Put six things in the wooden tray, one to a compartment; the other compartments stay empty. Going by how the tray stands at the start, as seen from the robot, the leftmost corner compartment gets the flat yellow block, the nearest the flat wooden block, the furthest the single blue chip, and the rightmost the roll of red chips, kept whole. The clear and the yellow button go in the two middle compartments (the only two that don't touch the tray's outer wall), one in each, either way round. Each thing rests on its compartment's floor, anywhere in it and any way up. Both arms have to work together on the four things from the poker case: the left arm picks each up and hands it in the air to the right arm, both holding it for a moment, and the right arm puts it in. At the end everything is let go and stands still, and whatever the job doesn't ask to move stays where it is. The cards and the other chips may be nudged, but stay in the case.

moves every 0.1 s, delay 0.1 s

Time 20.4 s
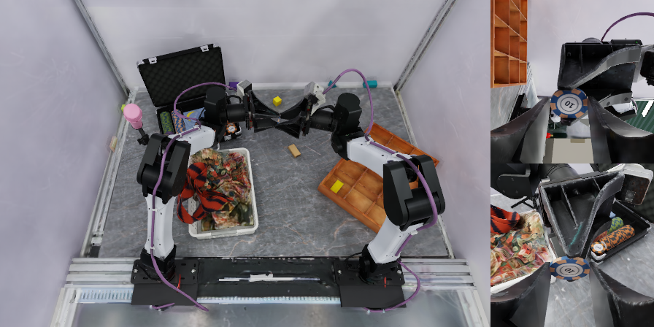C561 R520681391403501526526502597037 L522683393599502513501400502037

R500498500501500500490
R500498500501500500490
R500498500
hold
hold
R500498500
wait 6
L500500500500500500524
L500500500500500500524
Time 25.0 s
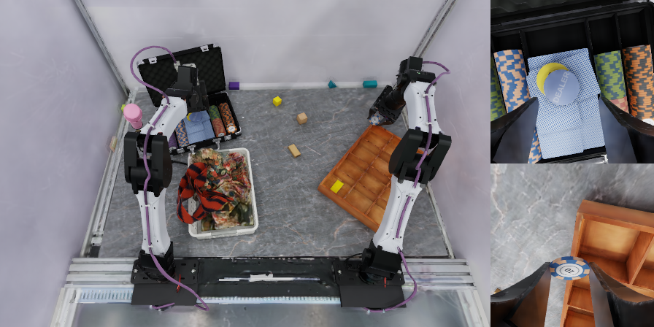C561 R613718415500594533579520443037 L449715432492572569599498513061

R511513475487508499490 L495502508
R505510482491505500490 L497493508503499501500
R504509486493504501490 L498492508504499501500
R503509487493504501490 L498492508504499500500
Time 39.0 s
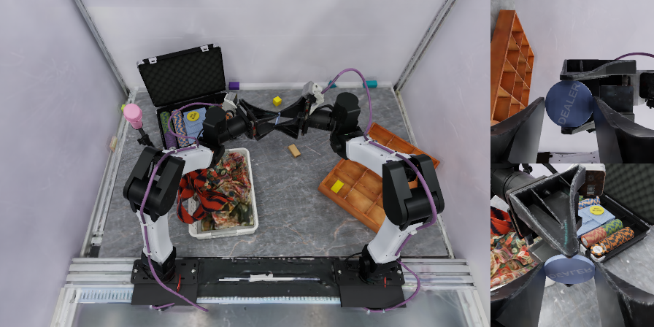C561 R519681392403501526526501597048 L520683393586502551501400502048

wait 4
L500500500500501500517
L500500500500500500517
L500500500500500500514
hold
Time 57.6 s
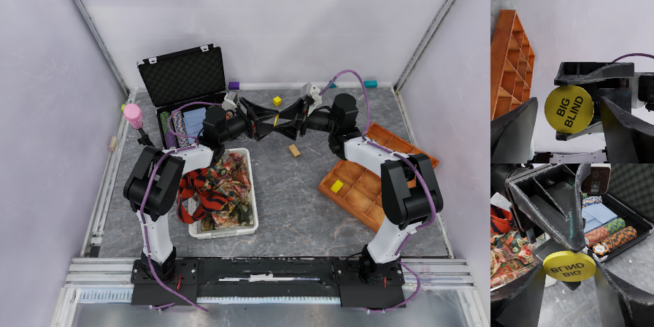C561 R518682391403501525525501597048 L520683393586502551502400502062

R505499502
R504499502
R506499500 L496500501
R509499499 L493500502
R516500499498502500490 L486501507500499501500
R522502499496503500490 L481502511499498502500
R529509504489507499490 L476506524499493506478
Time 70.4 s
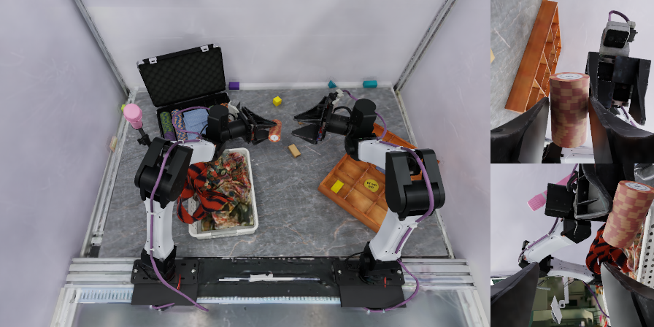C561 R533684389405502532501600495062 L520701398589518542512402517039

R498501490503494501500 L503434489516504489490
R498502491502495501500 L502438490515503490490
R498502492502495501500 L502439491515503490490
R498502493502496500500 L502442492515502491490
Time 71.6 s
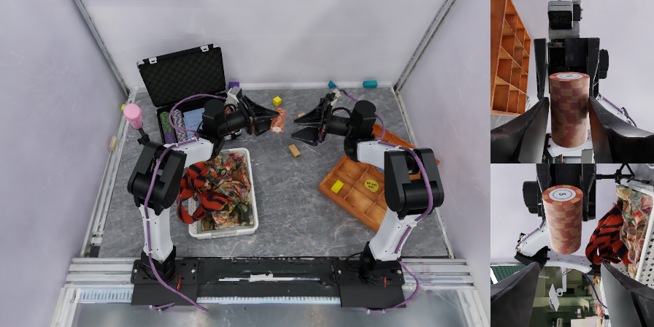C561 R532683386403500526500600499063 L521682394592501539501400501039

L499506504
L500506504
L500505504
L500505504
L500505503
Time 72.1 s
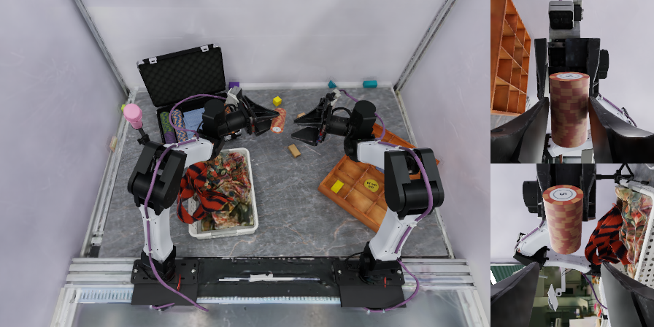C561 R532683386403500526500600499063 L521682394592501539501400501039

L500503503
hold
hold
L500498501
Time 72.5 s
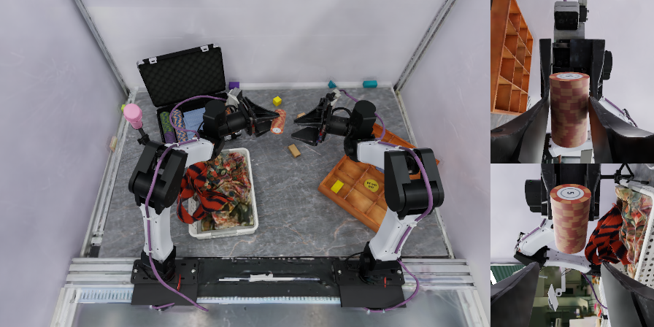C561 R532683386403500526500600499063 L521684394592502539501400503039

L500498500
hold
hold
hold
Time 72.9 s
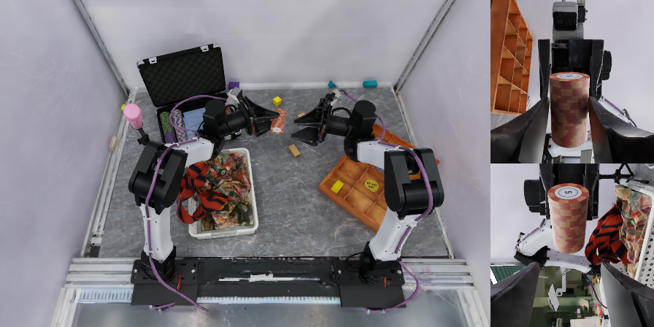C561 R532684386403500526500600498063 L521684394592502539501400503039

R498499501
R496499502
R489498505500498501500
R484498508500497501500
R479498512500497500500
R476498516500497500500
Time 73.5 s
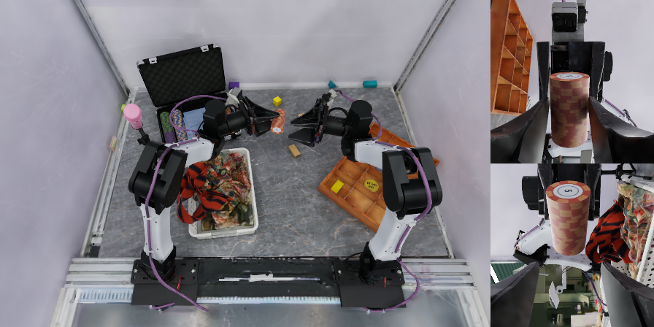C561 R529683385403500523500600498063 L521684394592502539501400503039

R477499516
R480501515
R486503513
R491502513
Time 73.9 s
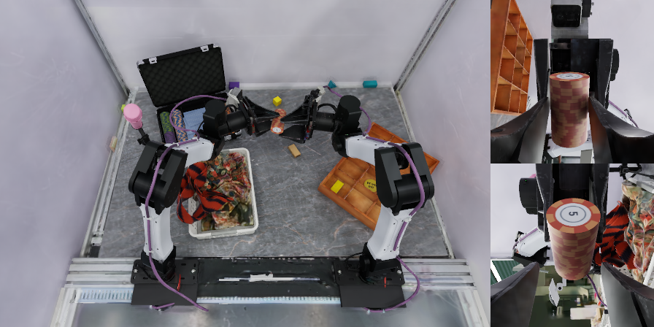C561 R521683386402500519500600498063 L521684394592502539501400503039

R496501512
R498500512
R499501510
R499500510
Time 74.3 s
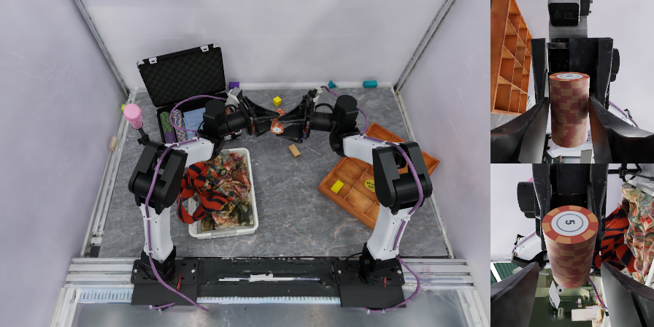C561 R520683387402501520500600497063 L521684394592502539501400503039

R499501510
R499501509
R499501508501501501460
R500500505501501500460
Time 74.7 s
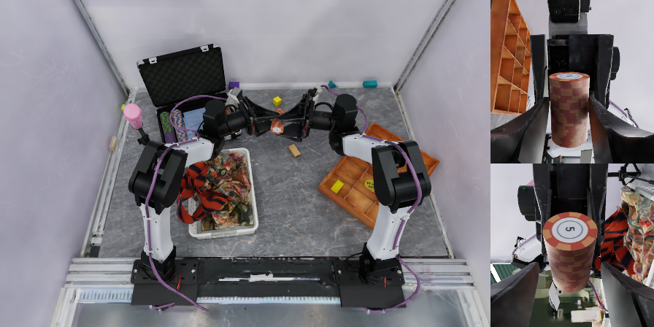C561 R520683389402501520500600498058 L521684394592502539501400503039

R500499502501500501468
R501498501501500500482
R501498501501500500482
R500498501501500500482
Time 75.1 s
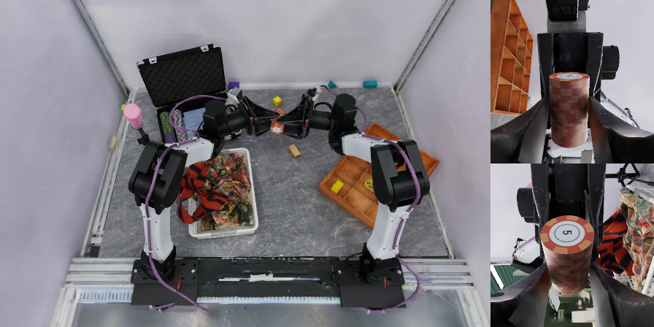C561 R520684389402501520500600497039 L521684394592502539501400503039

R501498501
R501498501
R501498500
R500498500
R501498501
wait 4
L500500500500500500515
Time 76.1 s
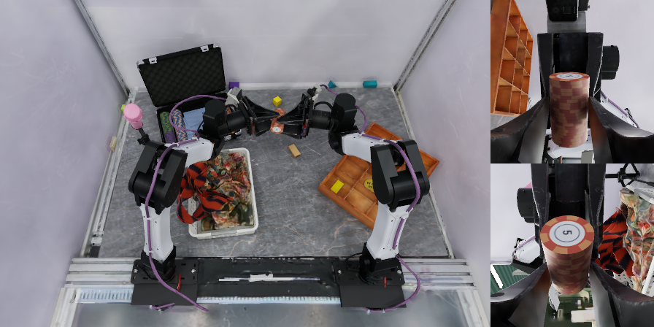C561 R520684389402501520500600498039 L521684395592502540501400502039

L500500500500500500515
L500500500500500500514
L500503500
L500504500
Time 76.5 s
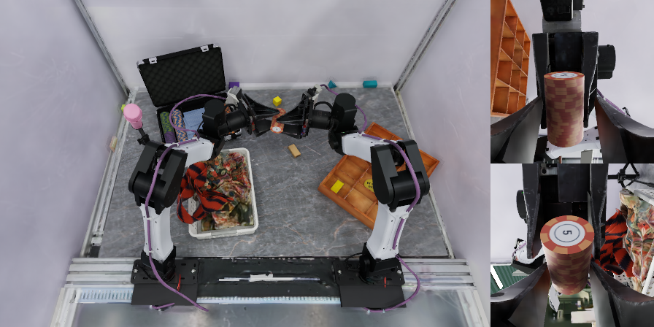C561 R520684390402501521500600498039 L521682395592500540500400501052

L500504500
L500505500
R503499498 L497504501
R506499497 L493504502
R514500500502502499490 L485503504501499503500
R522502503503504498490 L478502506502499504500
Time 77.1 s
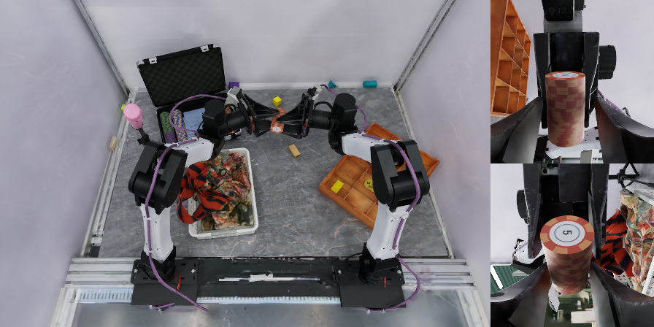C561 R520684390402501521500600498039 L521683395592501540500400502052

R533506518507510494490 L471500507507497508500
R539510529511514490490 L469499506511496511500
R545513541514518483490 L472499503517494517500
R548512551518521478490 L475501500520493521500
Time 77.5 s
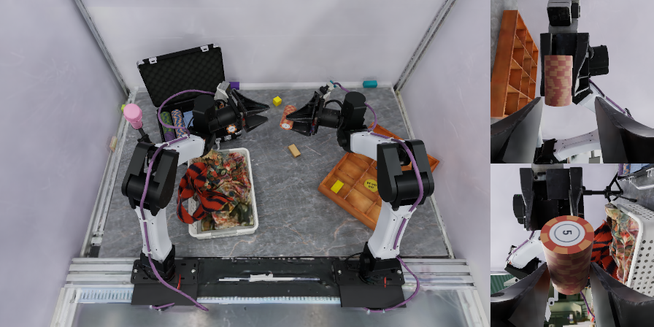C561 R529687396405504531506600503039 L512680399589503545506400495052

R553515553519522472490 L476506499521492526500
R558522550517521469490 L474512500521491529500
R564530541512518465490 L470518500520491531500
R569534535509516462490 L467521500519491533500
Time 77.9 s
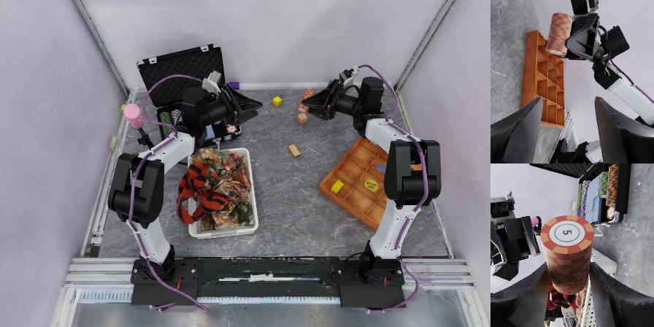C561 R546688414417517554531593518039 L506675398585508552526407473052

R574536524505512459490 L464523497518492535500
R578537516502509457490 L462524494517493536500
R580537503499504456490 L460524490516495537500
R581536494496501456490 L458525488515497538500
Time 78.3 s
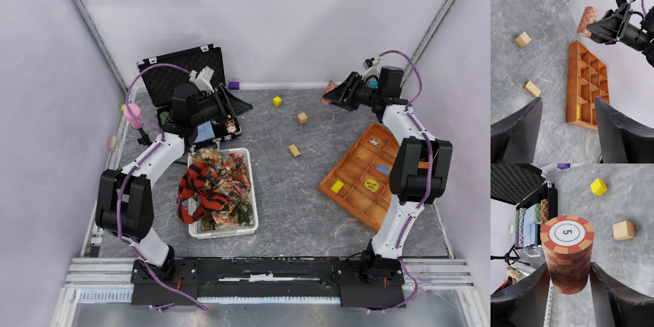C561 R568694424438539568566573518039 L496674397576519562553426459052

R582536482492496456490 L456526485514498540500
R582535474489492457490 L455527482512500540500
R581534464486487458490 L454526479511501541500
R579533456483484459490 L453525476510503541500
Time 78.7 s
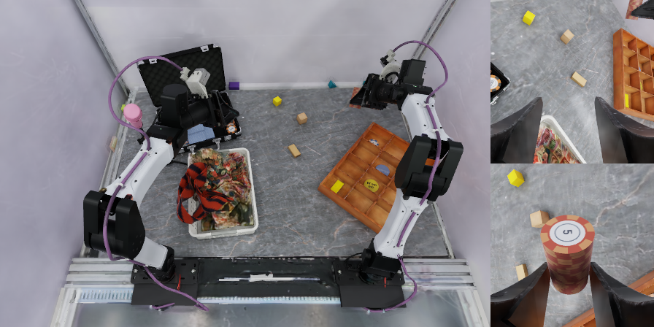C561 R594700423461563567590540515039 L485674393565531569574456450052

R575532446479480462490 L457525476507503538500
R572531441476477464490 L460525477505504535500
R568529435474473468490 L469525482502504528500
R565528430472471471490 L476525486499503522500
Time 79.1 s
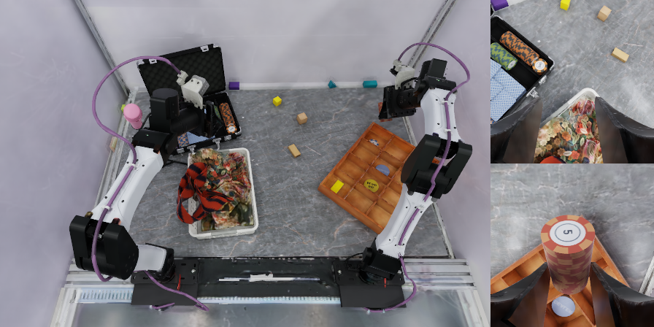C561 R619707412481583552597506525039 L474674387555542572582488445052

R560526426469468476490 L484524491497502515500
R556524424468466480490 L491522494496501509500
R547521428468465485490 L494518496496501506500
R539520430469466489490 L496516497496501504500
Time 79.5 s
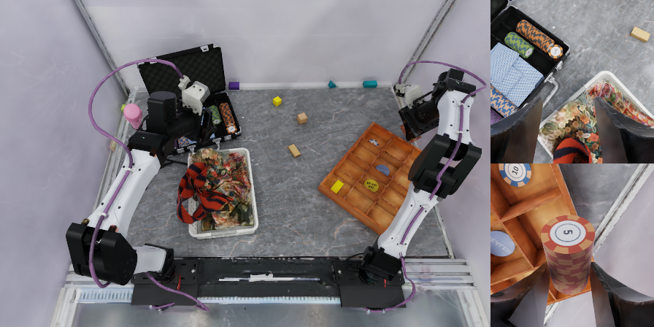C561 R639714395494596527587491549039 L469676384550547572582499443052

R526515443474472493490 L497515497496501503500
R516511455479478497490 L497514498496500502500
R504510467484485500490 L498513498497500502500
R497511474487491502490 L499512499497500501500
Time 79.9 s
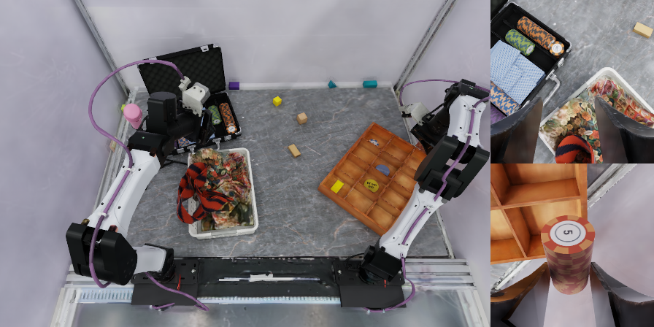C561 R650716383502600509572492569039 L469677384550549572582501443052

R492511478489495504490 L499510499
R491511480490497504490 L500506500
R491510481490498505490 L500504501
R490510481491499504490 L501503501
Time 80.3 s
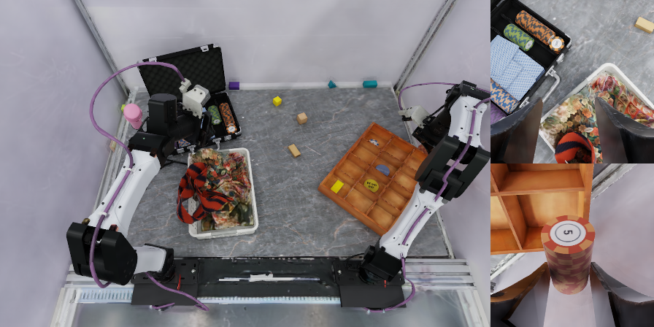C561 R652716382502600507568493573039 L468679383549550571582500443052

R491509483491500504490 L501503501
R493507487494500503490
R497501494497500502490
R499499498
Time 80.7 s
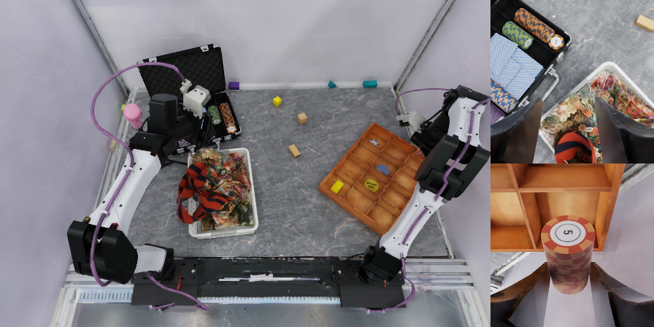C561 R649719377499600499567501574039 L468680384549551570582500443052

hold
hold
R500499502
R500499502
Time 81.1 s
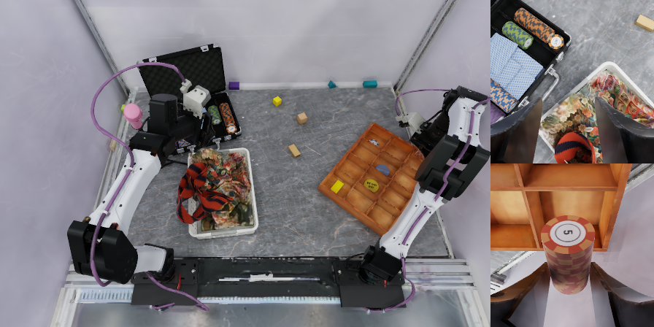C561 R649719377498600498567502574039 L468680384549551570582500443052

R500499502
R501499502
R501499502
R501499502
R500499502
R501499502
R501500502
hold
R502501501
R502503501
R502506501
R502509501
R502513501
R501516500
R500519499
R500520499
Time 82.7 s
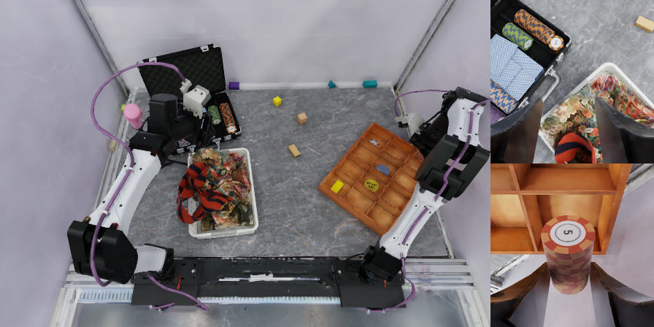C561 R649721377499600499567502574039 L468680384549551570582500443052

R500522499
R501524499
R501528499
R501531499
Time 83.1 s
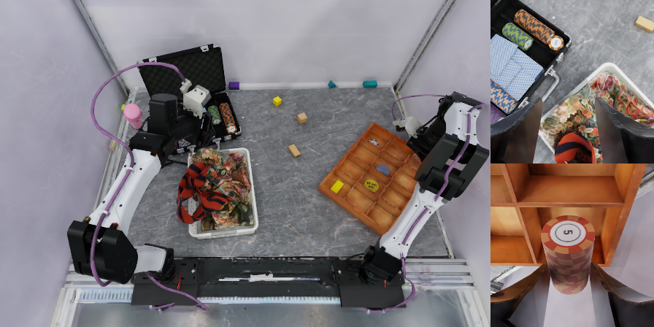C561 R649726377498600498567503574039 L468680384549551570582500443052

R501530500
R501528500
R502522501
R501517500
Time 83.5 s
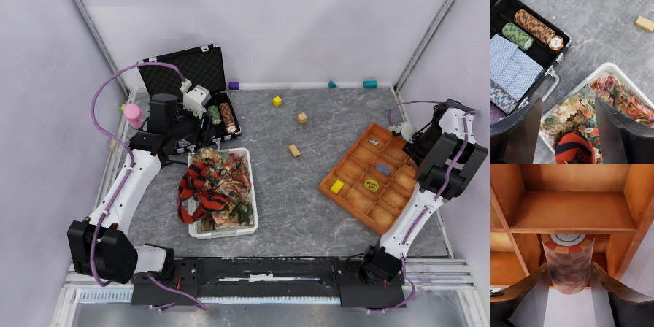C561 R649733376498600498567503574039 L468680384549551570582500443052

R501512500
R501509499
R500508498
R499508497
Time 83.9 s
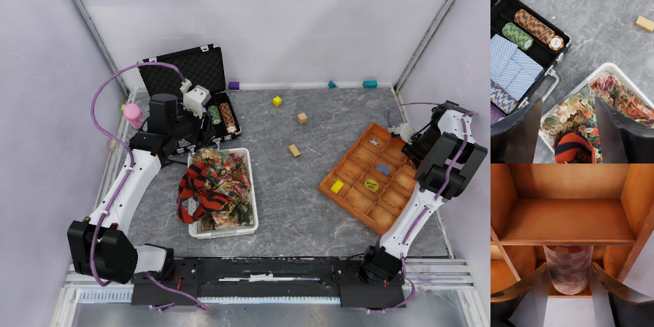C561 R649735377499600499567501574039 L468680384549551570582500443052

R499507497
R499507497
R500504498
R501502499
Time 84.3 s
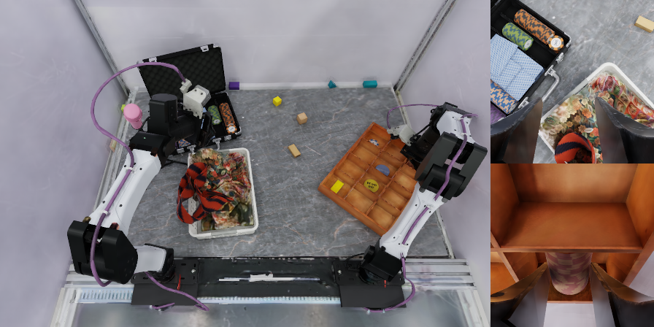C561 R649736376498600499567502574039 L468680384549551570582500443052

hold
hold
hold
R500500499500500500514
R500500499500500500511
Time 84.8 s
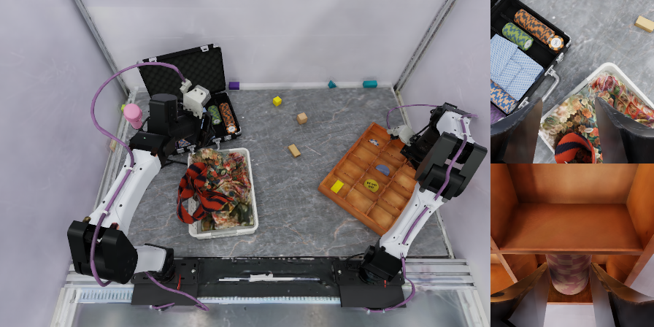C561 R649736376499600499567502574039 L468680384549551570582500443052

R500500499500500500510
hold
hold
hold
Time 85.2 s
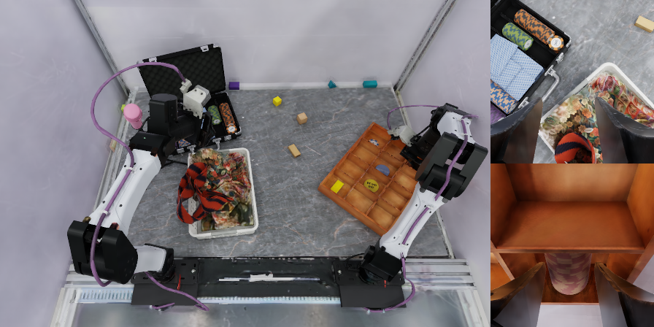C561 R649737376498600499567502574049 L468680384549551570582500443052

R499493501
R499486501
R497471503
R496456505501501499500
R485449514503503498495
R472449520504504498495
R449461530505506499500
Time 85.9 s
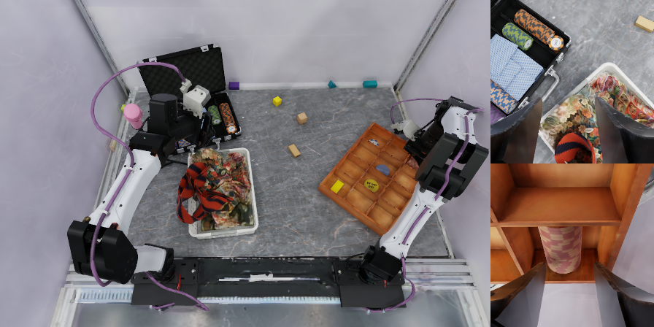C561 R649730378500600500568500574047 L468680384549551570582500443052

R433469539508508499500
R423476542510511499500
R421480542512514500500
R421482539514516501500
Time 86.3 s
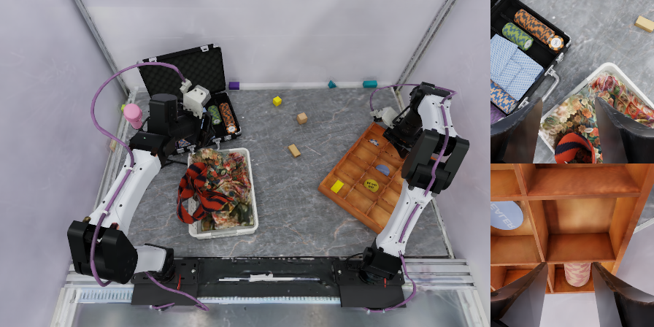C561 R630725389500600502569498573045 L468680384549551570582500443052

R421484537516517502500
R419486533516517504500
R416488530516516505500
R413489526516515507500
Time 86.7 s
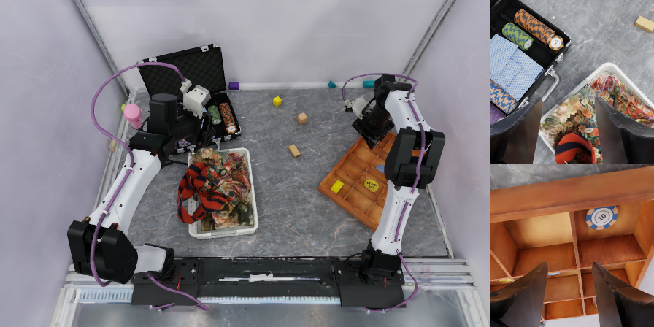C561 R606725398501599511575493565045 L468680384549551570582500443052

R412490523516515509500
R411490518515515510500
R410489516515515512500
R409489511515514513500
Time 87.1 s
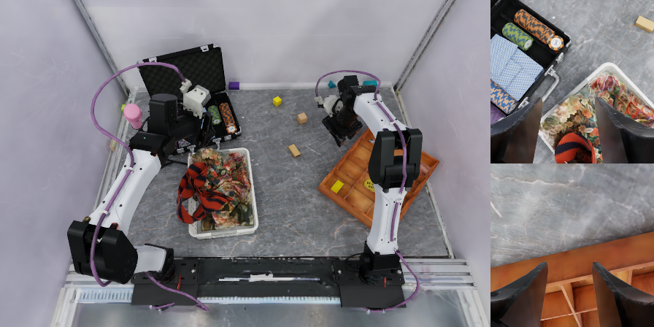C561 R580727401497598519581491558045 L468680384549551570582500443052

R408490507514514515500
R413489503513513515500
R419487503512513516500
R437485504511511514500
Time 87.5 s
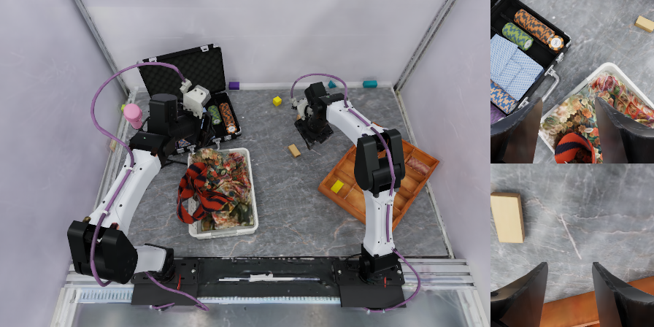C561 R554730400491596525586494551045 L468680384549551570582500443052

R452483505510510512500
R470481508509507510500
R482480509508506508500
R488480509507504506500
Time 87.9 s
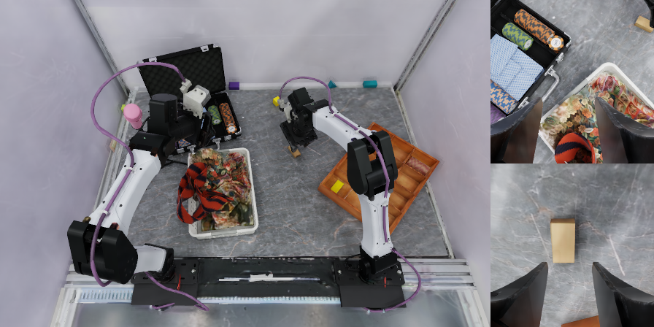C561 R542732398487595529589499545045 L468680384549551570582500443052

R489480508506503505500
R490481507506502505500
R490481507506501505500
R491482507506500504500
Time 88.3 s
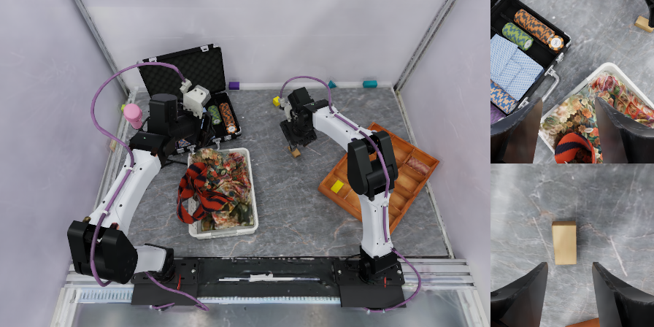C561 R542731399486594531591499543045 L468680384549551570582500443052

R492486505505500503500
R494493503502500502500
R496500501
R499503500
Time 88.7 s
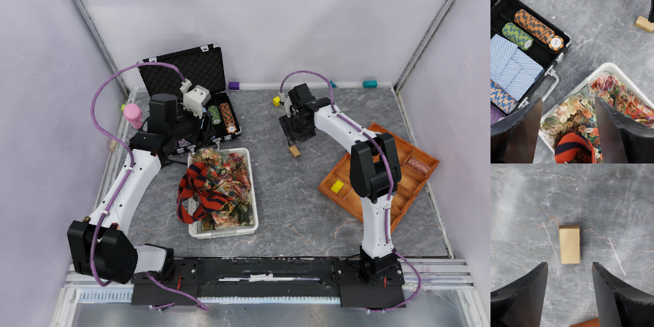C561 R540726401483592536591500542045 L468680384549551570582500443052

R501503501
R501503501
R501503501
R501503501
R501503501
R501504500
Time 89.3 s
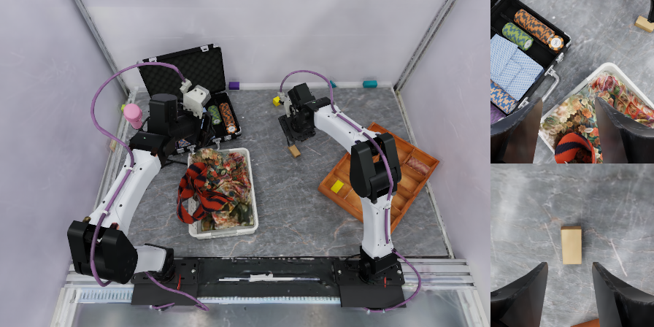C561 R539725401482592536591501542045 L468680384549551570582500443052

R502505499
R502506498
R502506498
R502506498
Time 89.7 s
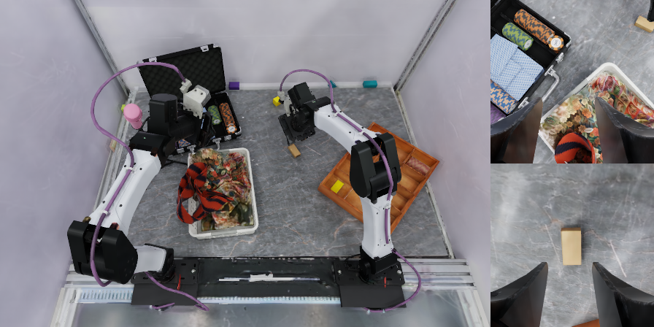C561 R539725401482591536591501542045 L468680384549551570582500443052

R502504498
R502501498
hold
hold
